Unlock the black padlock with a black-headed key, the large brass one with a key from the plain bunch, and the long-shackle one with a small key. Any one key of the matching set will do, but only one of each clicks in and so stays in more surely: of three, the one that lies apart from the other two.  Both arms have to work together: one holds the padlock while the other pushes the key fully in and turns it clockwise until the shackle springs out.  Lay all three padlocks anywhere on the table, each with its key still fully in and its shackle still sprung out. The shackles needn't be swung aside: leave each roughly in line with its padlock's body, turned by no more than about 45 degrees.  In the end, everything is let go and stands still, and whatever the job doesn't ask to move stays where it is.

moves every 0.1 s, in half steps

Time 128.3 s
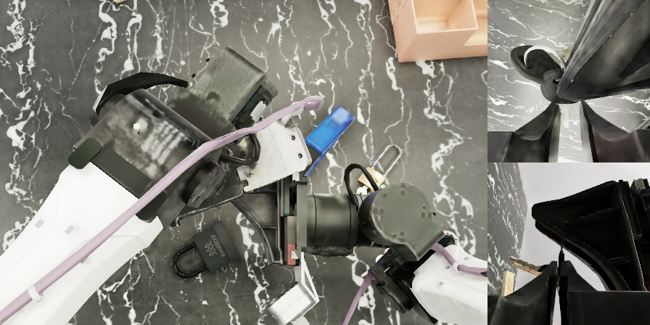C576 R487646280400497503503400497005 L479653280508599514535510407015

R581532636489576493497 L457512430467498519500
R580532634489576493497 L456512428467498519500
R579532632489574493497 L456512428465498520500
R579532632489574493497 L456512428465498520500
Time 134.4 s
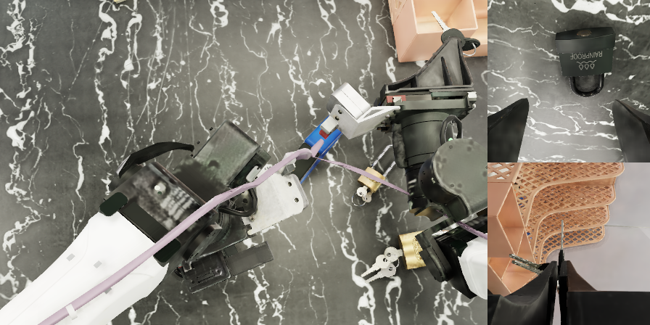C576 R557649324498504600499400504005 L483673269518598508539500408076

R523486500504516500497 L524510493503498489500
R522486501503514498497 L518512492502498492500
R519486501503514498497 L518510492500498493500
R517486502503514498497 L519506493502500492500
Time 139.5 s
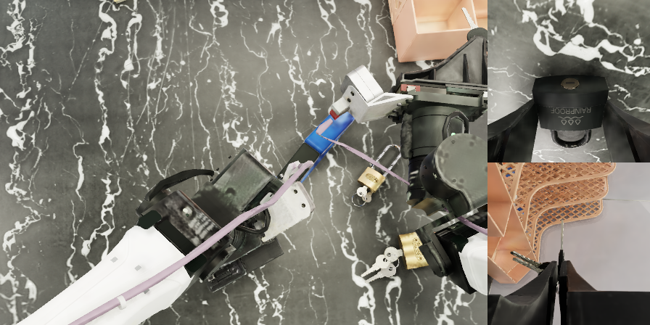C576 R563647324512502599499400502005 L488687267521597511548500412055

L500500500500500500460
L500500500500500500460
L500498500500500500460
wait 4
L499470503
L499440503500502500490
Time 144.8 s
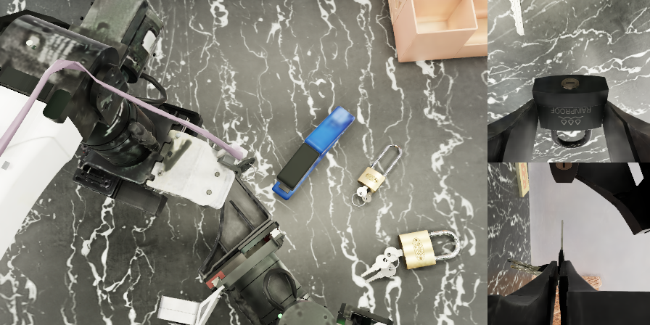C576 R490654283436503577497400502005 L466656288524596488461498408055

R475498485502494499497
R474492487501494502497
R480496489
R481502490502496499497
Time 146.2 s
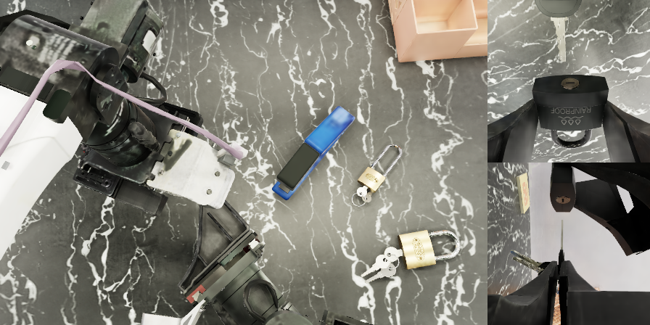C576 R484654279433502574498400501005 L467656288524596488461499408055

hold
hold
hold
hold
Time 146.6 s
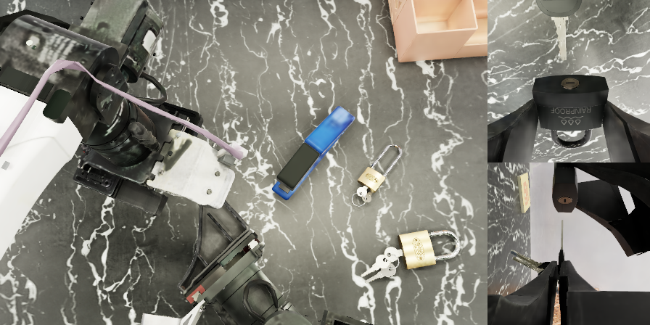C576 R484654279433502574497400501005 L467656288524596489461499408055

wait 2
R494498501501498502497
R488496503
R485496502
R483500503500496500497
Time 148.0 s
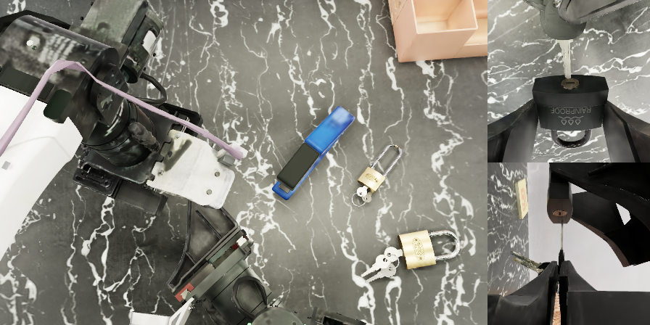C576 R480653280432501573498400500005 L466656288524596488461499408055

R496504500
R497504499
R497504499
hold
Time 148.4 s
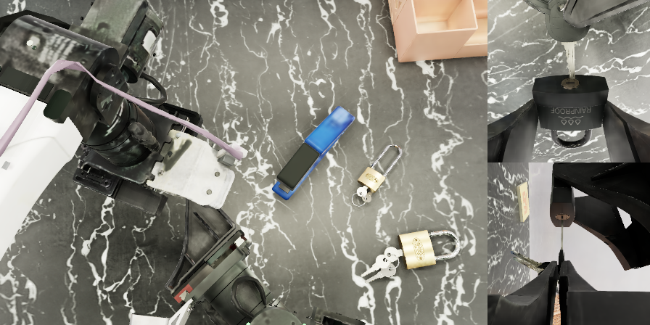C576 R480654280431502572497400500005 L466656288524596488461499408055

hold
hold
R500496500
R500496500
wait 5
R502496499
R502496499
R502496499
R500494500
R500494500
R502496499
R500494500
R500494500
R500494500
R502494499
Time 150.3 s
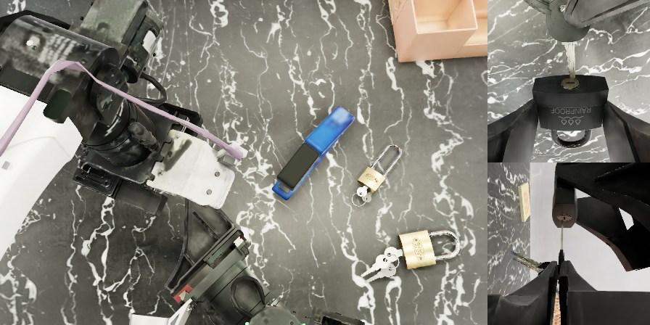C576 R480654280431502572497400500005 L466656288524596488461499408055

R500494500
R501496502
R500500500
hold
hold
R501502502
R502504503
R501504502
R501504502
R501504502
R501504502
R501504502
R501504502
R501504502
R501504502
R501504502
R501504502
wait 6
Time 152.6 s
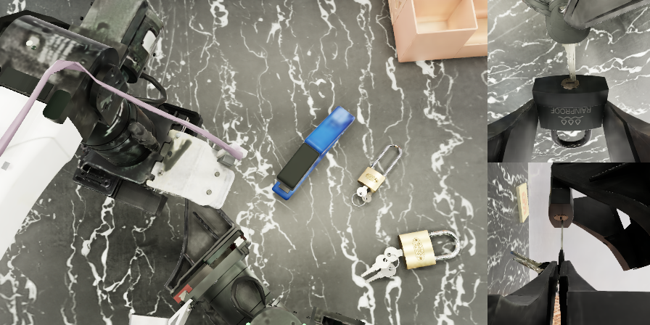C576 R480654280430502572498400500005 L466656288524596489461499408055

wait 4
L502500499
L501498497
hold
hold
L501498497
L503500498
L505500497
L507500496
L510500494
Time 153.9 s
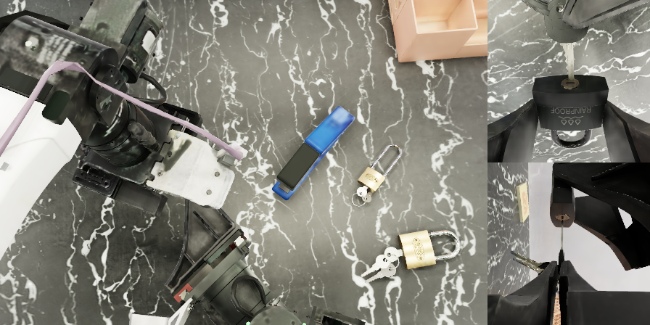C576 R480654280431502572498400500005 L466656288524596489461499408055

L512500493
L511500496
L508500498
L506498499
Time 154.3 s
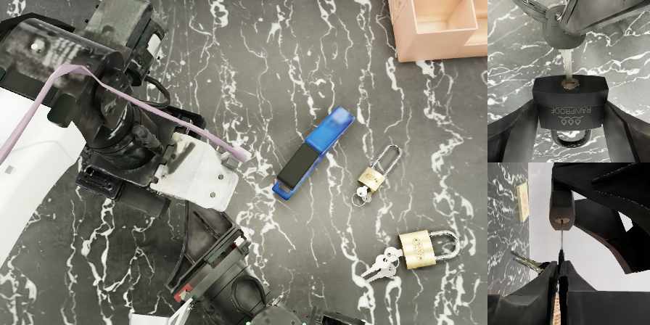C576 R480654280431502572498400500005 L467656287524596488461498408055

L504500500
L504500500
L504500500
L504500500
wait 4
R495494496498498504497 L504500507502500499490
R492486493493494508497 L506502515505500497490
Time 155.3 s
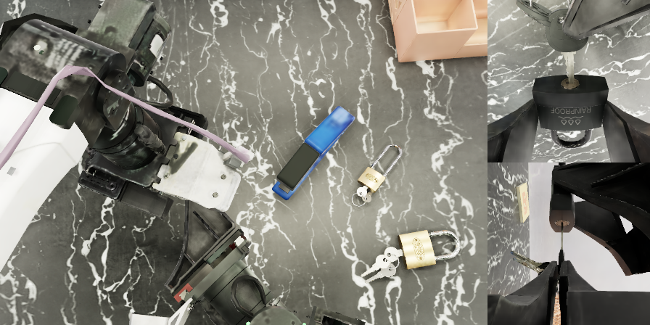C576 R480654280430502572498400501005 L468656288524597489461499408055

R491492492494494506497 L508500518507500496490
R490500490494492501497 L510498522509500495490
R492506491499494494497 L507496517507500496490
R496512493501496490497 L507492512507500496490
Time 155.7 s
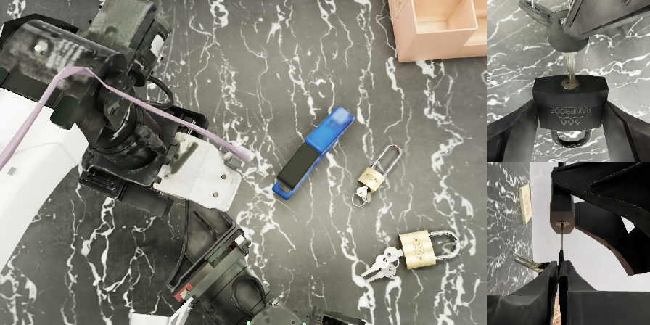C576 R479654280430502572500400502004 L468656288524597489461499408055

R498506497507498489497 L502496503502500499490
R500500500511502491497 L499500494497500499490
R503494505513504495497 L496502486492500502490
R507486508512508500497 L492506479489498504490
R507492508504508500497 L493502476489498504490
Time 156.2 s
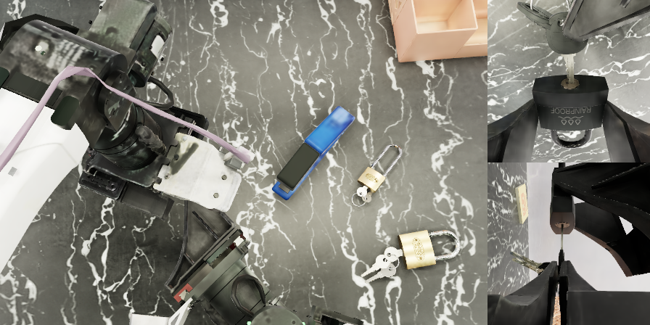C576 R479654280430500572499400499004 L468656287524597489462499408055

R509498508496508498497 L492500475489498504490
R508504507491508496497 L495498480490500503490
R507510505487506494497 L497496483494500501490
R504504502489502497497 L499496491496500500490
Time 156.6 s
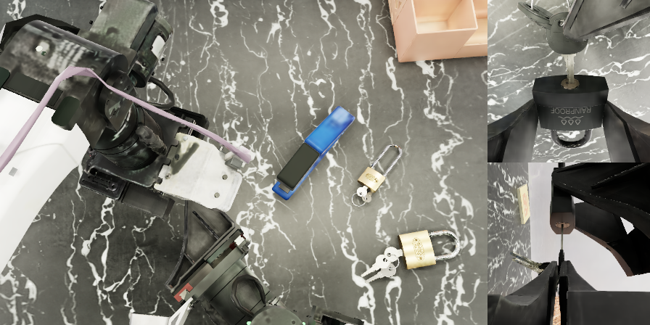C576 R479654280430501572500400501004 L468656287524597489462499408055

R497496499493500500497 L502498499500500500490
R493490495500498500497 L504500507502502499490
R487484494507494500497 L509502516505502497490
R486492492510494494497 L511498519507502496490
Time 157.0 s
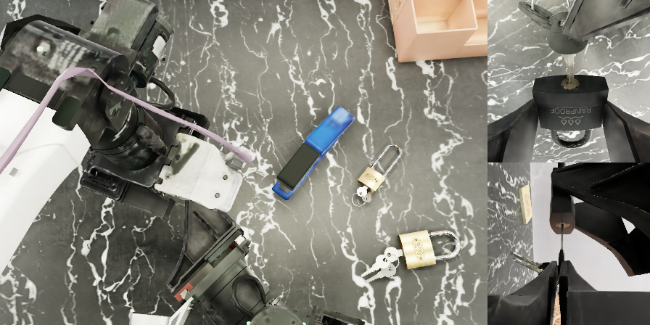C576 R479654280430501572500400502004 L468656287523597489462499408055

R488498491513492490497 L513496522509502495490
R492506493510494490497 L510494517507502496490
R493510495506496487497 L508492514507502496490
R494512494505496488497 L508492514507502496490
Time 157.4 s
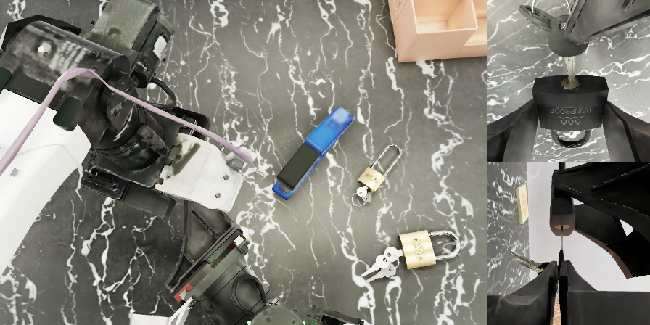C576 R479654280430500571499400500005 L468656287523597489462499408055

R495508496501498490497 L506494506502500496490
R496504498499500494497 L504496502501500497490
R498498501498502497497 L501498497497500499490
L501498495
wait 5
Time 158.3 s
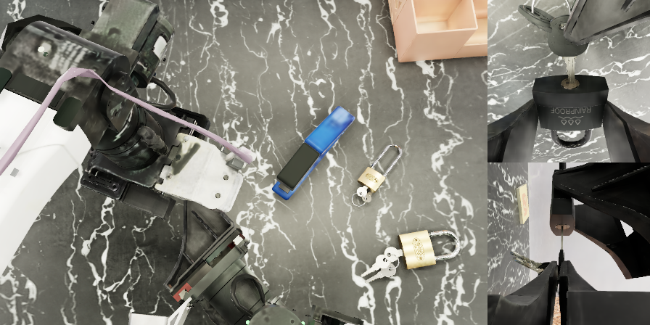C576 R479654280430502572498400500004 L468656288523597489462499408055

L502498496
L502498496
L502498496
L502498496
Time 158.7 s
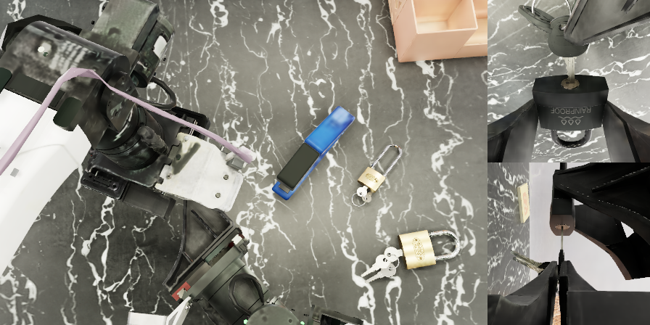C576 R479654280430502572497400501004 L468656288523597489462499408055

L502498496
L502498496
L502498496
L502498496
L502498496
L502498496
L502498496
L502498496
L503498498
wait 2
R503498498 L500498500
R508500498 L497498502
R508500498 L495500503
R508500498 L495500503
R508502498 L495500503
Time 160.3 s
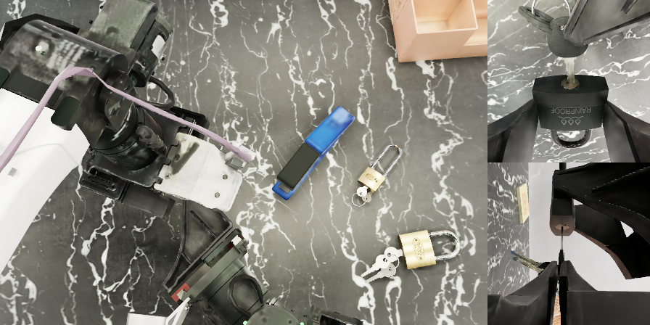C576 R479654280430502572497400500004 L468656287524596489462499408055

R507502496 L495502503
R508502498 L495502503
R508502498 L495502503
R508502498 L495502503
R508504498 L495502503
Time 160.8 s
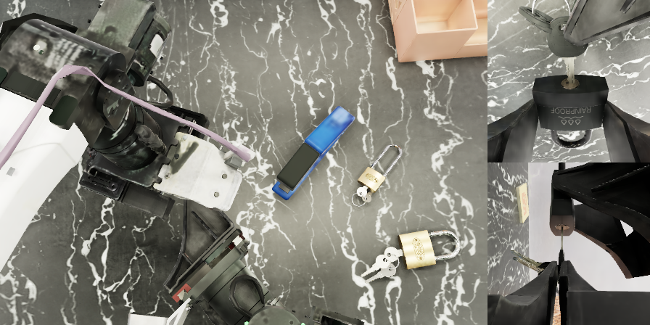C576 R479653280430502572498400500004 L469655287525596488462499408055

R505504497 L495502503
R503504498 L493502504
R502504499 L493502504
R503504501 L493502504
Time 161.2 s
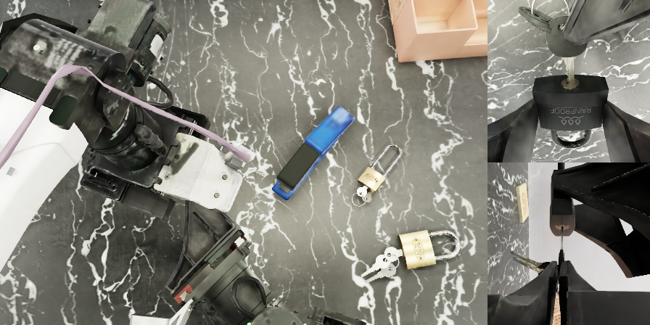C576 R480653279430502572498400500004 L469655287526596488461499408055

R503504501 L493502504
R503504501 L493502504
R503504501 L494502506
R503504501 L494502506
R501504502 L494502506
R501504502 L494502506
L494502506
R501504502 L494502506
L496502505
L496502505
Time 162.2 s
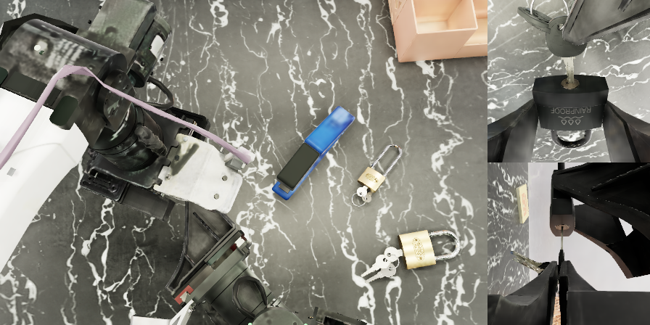C576 R480653279430502571498400500004 L469655287525596487461498408055

L496502505
L496502505
L496502505
L498502504
L498502504
R495496499504498502497 L501504513504500500490
R487488494507494505497 L507504524509500499490
R492496498507496500497 L505502516506500499490
R497502499509500495497 L502500508503500501490
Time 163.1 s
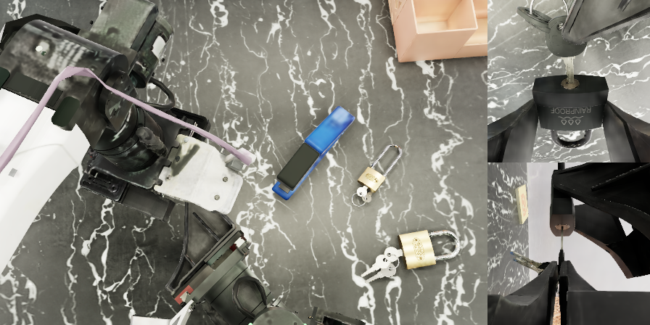C576 R479654279430501571499400500004 L469655287524596488461498408055

R502508503505502493497 L501500497498498501490
R507516508499506491497 L497498490497498502490
R508508509495508496497 L495500484492498502490
R510500513493510500497 L492504479490498503490
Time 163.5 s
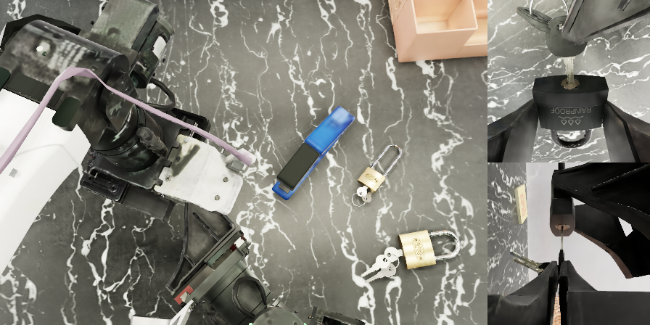C576 R479654279430500571499400499004 L469655287524596488461498408055

R507492512491508505497 L492506479490498503490
R506486510491508508497 L493508481489498504490
R502494508494506501497 L497504488494498501490
R500500504498502497497 L501502495497498499490
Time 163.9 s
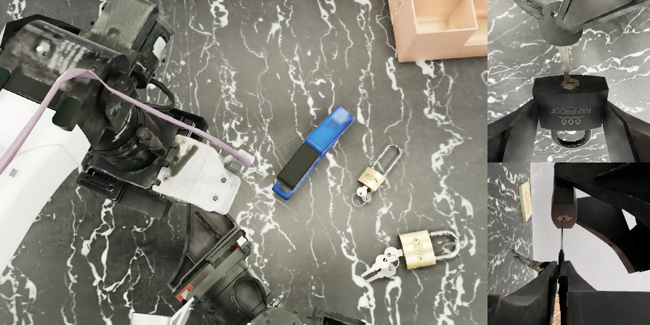C576 R480655280432503573499400503005 L467656287521597489461498408055

R492504498502496492497 L514498501500498493490
R483500491508490493497 L523494512505500488490
R480488489512488497497 L528496516505500485490
R477480488514486501497 L530498520507500484490
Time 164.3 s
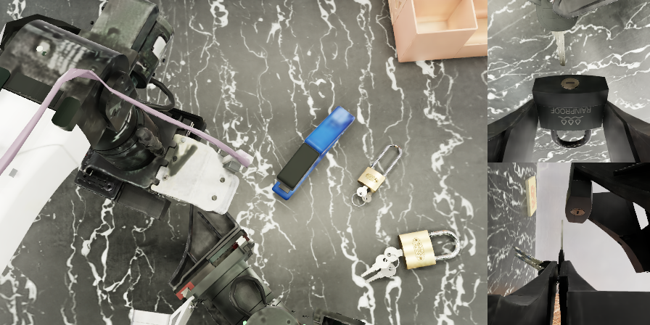C576 R481657280433506574494400502005 L466656288520598490461499408055

R475468489512486509497 L530502515505500485490
R476454491512486516497 L527504510502500487490
R482462492504490514497 L521502497497500490490
R486472496497494511497 L518500487492500491490
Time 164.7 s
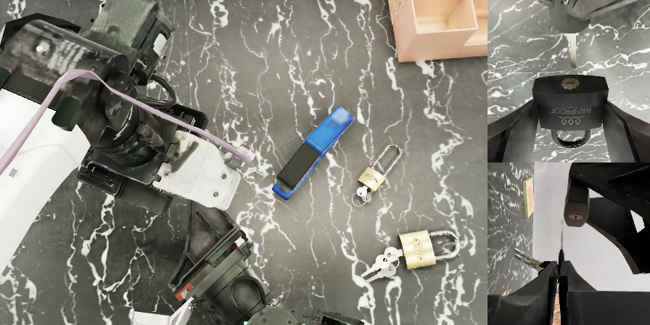C576 R480657280432505573494400501005 L467655289520598492461501408055

R491480501493496508497 L517500481491498492490
R492484502492498507497 L515498475488498491490
R495480503493500508497 L514498473488498491490
R491466501502498511497 L518498480491498492490
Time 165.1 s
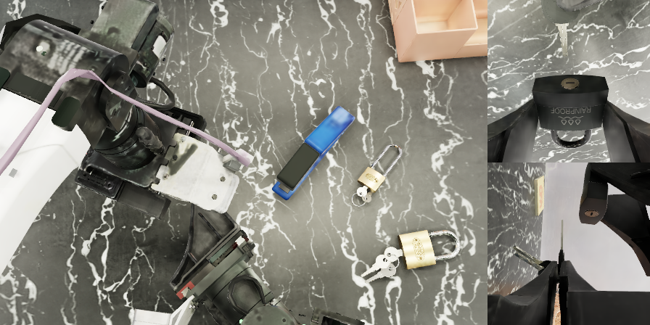C576 R481660280433510574491401505005 L466655288519598490461499408055

R486454499508494514497 L521500488494498490490
R482448497512492516497 L524502493496498489490
R482448497512492516497 L524502493496498489490
R482450497511492515497 L524500493496500489490
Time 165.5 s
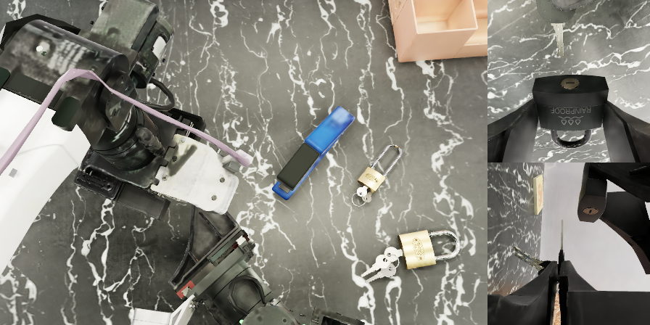C576 R481659280433509574492400505005 L466655288519598490461498408055

R482454497510492513497 L524500493496500489490
R482458497510492513497 L524500493496498489490
R483460498507492512497 L522500494496498489490
R485466497506494510497 L520500495496498489490
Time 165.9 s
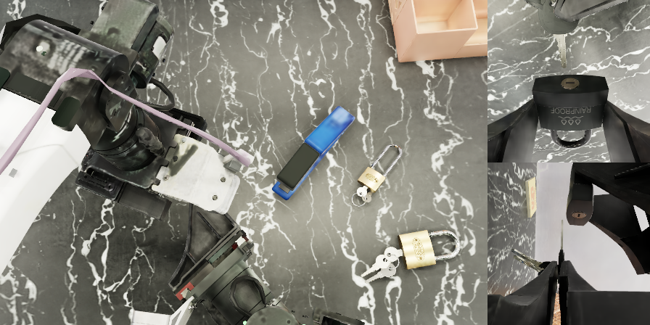C576 R480657280432505573495400502005 L467655287521597489461498408055

R488474500504496507497 L515502498498498492490
R491478501503498505497 L512502500
R494482501 L507502500
R495482503 L504502500
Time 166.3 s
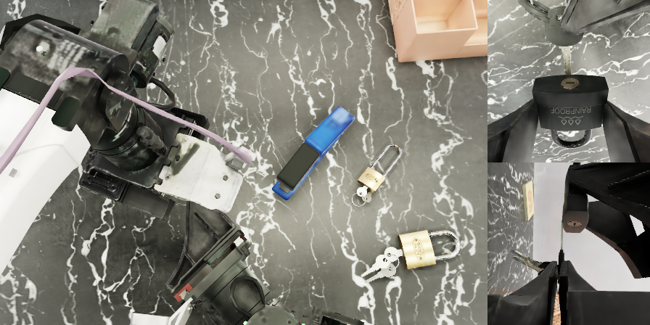C576 R480656280431504572495400501005 L468655287523597489462498408055

R494484501 L504502500
R494484501 L503502498
R496484500 L503502498
R495484499501498506497 L502502496
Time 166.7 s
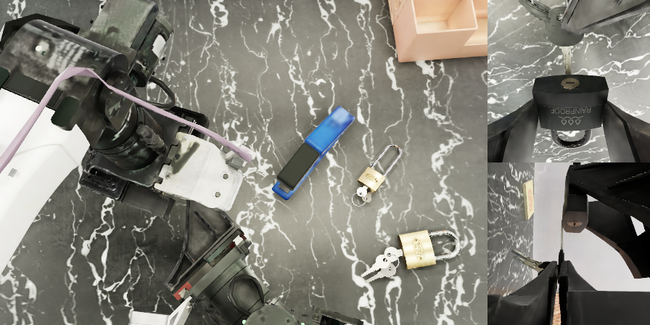C576 R480656280431505573495400502005 L468655287523597489462499407055

R495484499501498506497 L502502496
R495484499501498506497 L502502496
R495486499501498506497 L502502496
R495486499501498506497 L502502496
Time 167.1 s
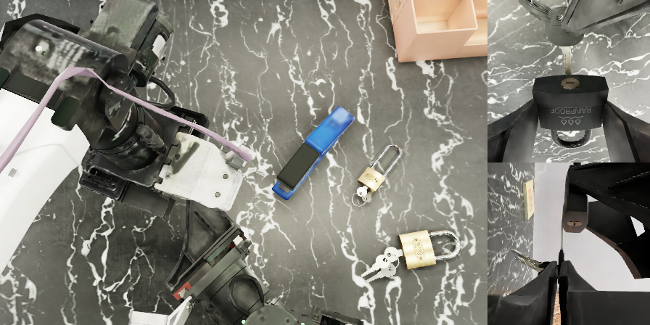C576 R480656280431505573495400502005 L468655287523597489462499407055

R495486499501498506497 L502502496
R495486499501498506497 L502502496
R499486498501498506497 L499502498
R502486496501498506497 L497502499
R504486495501498506497 L497502499
R504488495501498506497 L496502500
R504488495501498506497 L496504500
R504490495 L496504500
R504490495 L497504502
R504490495 L497504502
R504490495 L497504502
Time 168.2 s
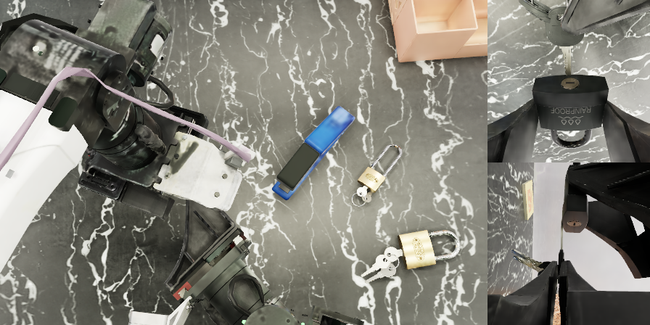C576 R480656280431505572495400502004 L468655287524597489462499407055

R504490495 L498504501
R505490497 L498504501
R505492497 L498504501
R503492498 L497504502
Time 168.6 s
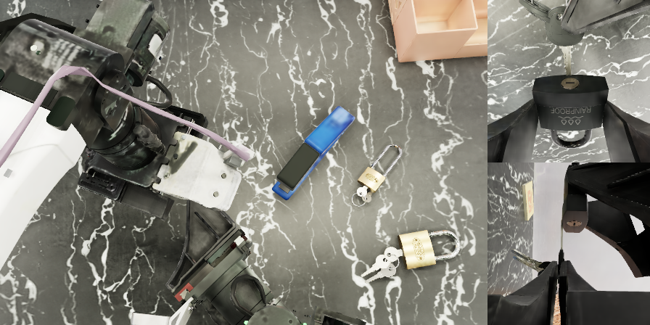C576 R480656280431505572495400502004 L468655287525596489463499407055

R502492499 L495504503
R502492499 L495506503
R502492499 L495506503
R502492499 L493506504
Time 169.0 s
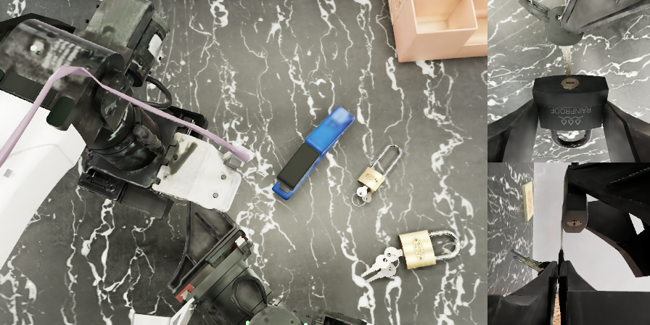C576 R480656280430504572495400502004 L468655287525596488462499408055

R503492501 L493506504
R503492501 L493506504
R503492501 L495504503
R503492501 L495506503
R503492501 L495504503
R503492501 L495506503
R503492501 L497504502
R503492501 L497504502
R503492501 L497504502
R503492501 L497504502
R503492501 L497504502
R500486504503504505497 L496506498498500504490
R500480507505504509497 L496510493496500505490
R503486510500506507497 L495508487493500504490
R507492512494508506497 L491506480490498506490
